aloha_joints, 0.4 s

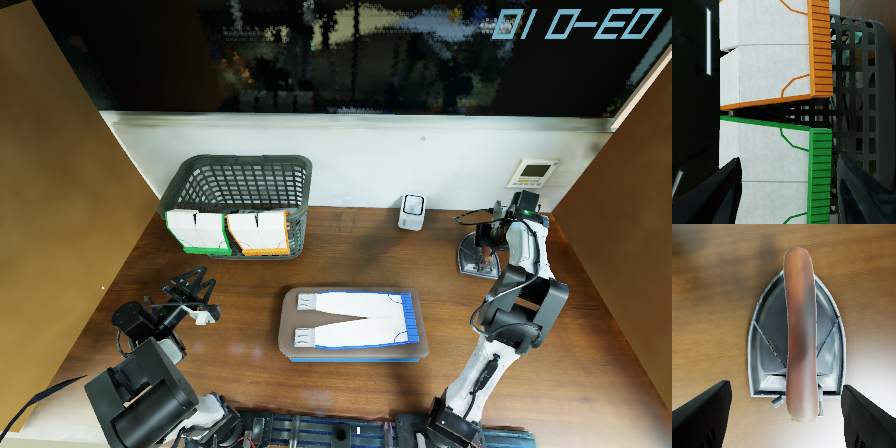R joints -28 120 106 -49 -6 -13, 468 -476 146, 46 -12 -88, -23 -97 2, 69. L joints 45 83 23 52 73 96, 316 338 200, 89 -46 -3, -4 -1 -100, 58. Camera -63 -19 862, 65 2 -76, 1 -100 -2
[0.789, 1.444, 0.401, 0.915, 1.274, 1.680, 0.55, -0.493, 2.099, 1.859, -0.863, -0.107, -0.227, 0.66]

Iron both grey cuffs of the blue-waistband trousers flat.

[0.789, 1.444, 0.401, 0.915, 1.274, 1.680, 0.55, -0.508, 2.182, 1.975, -0.893, -0.135, -0.243, 0.66]
